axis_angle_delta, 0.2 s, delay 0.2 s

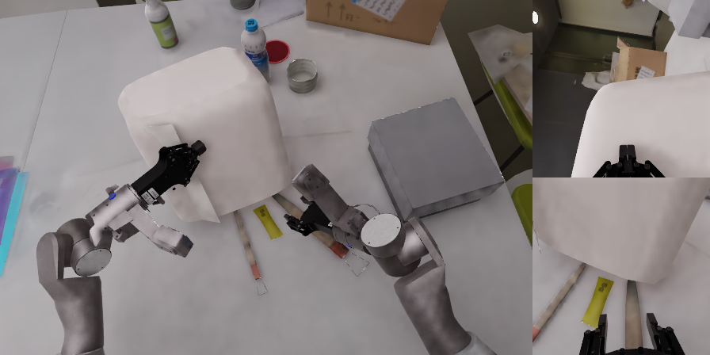R 452 -46 83, 54 53 -66, 70 -72 -1, 47. L 522 124 263, 63 -77 -1, -14 -10 -99, 0. Camera 149 -24 854, 45 5 -89, -7 -99 -9

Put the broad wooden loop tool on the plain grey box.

right position: -0.3 -0.8 -2.8; rotation: -0.62 0.53 -0.58 0.9; gripper: 4.8
left position: 0.7 0.8 0.3; rotation: -0.19 0.02 0.98 1.5
